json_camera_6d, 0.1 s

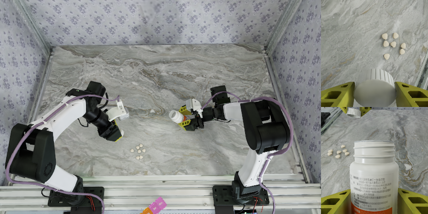R 82 49 990, -94 18 28, -3 -87 49, 42. L -168 101 947, 48 53 69, 40 57 -72, 39. Camera 963, -1 -50 -87
{"right": {"position": [0.082, 0.049, 0.990], "rotation": [-0.330, -0.455, -0.827, -0.027, -0.871, 0.490], "gripper": 0.042}, "left": {"position": [-0.168, 0.101, 0.947], "rotation": [0.778, -0.625, -0.064, 0.400, 0.571, -0.717], "gripper": 0.039}}

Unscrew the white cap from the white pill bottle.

{"right": {"position": [0.091, 0.037, 0.991], "rotation": [-0.355, -0.500, -0.790, 0.063, -0.856, 0.514], "gripper": 0.000}, "left": {"position": [-0.180, 0.101, 0.970], "rotation": [0.616, -0.747, 0.250, 0.744, 0.447, -0.497], "gripper": 0.000}}
